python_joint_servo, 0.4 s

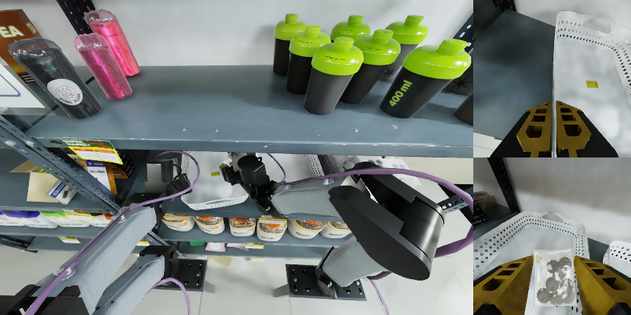R joints 46 93 37 37 15 4, 338 59 131, 82 48 -33, 51 -86 2, 54. L joints 1 54 23 -13 -3 -18, 276 244 88, 71 6 -70, 27 -95 19, 2. Camera -56 12 625, 65 5 -76, 5 -100 -2
right.servo_j([0.799, 1.630, 0.649, 0.640, 0.256, 0.066])
right.gripper.move(0.054)
left.servo_j([0.024, 0.945, 0.398, -0.227, -0.047, -0.306])
left.gripper.move(0.002)

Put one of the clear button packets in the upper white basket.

right.servo_j([0.903, 1.658, 0.846, 0.319, 0.322, 0.190])
right.gripper.move(0.049)
left.servo_j([0.019, 0.947, 0.396, -0.207, -0.041, -0.317])
left.gripper.move(0.000)
